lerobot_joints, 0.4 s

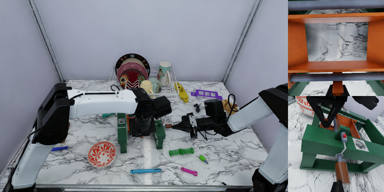R joints 21 101 31 34 -57 -55, 266 -142 84, 9 94 -31, 93 4 38, 0. L joints -65 127 108 -67 -14 -71, 233 13 85, 27 4 -96, 13 -99 0, 12. Camera -186 11 652, 77 -1 -64, 0 -100 2
{"right_j1.pos": 21.4, "right_j2.pos": 101.2, "right_j3.pos": 30.9, "right_j4.pos": 33.7, "right_j5.pos": -57.4, "right_j6.pos": -55.0, "right_grip.pos": 0, "left_j1.pos": -64.6, "left_j2.pos": 127.1, "left_j3.pos": 108.5, "left_j4.pos": -66.7, "left_j5.pos": -14.5, "left_j6.pos": -71.3, "left_grip.pos": 13}

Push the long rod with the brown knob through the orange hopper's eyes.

{"right_j1.pos": 23.9, "right_j2.pos": 101.3, "right_j3.pos": 31.1, "right_j4.pos": 37.3, "right_j5.pos": -55.1, "right_j6.pos": -51.9, "right_grip.pos": 0, "left_j1.pos": -64.6, "left_j2.pos": 127.1, "left_j3.pos": 108.5, "left_j4.pos": -66.7, "left_j5.pos": -14.5, "left_j6.pos": -71.3, "left_grip.pos": 0}
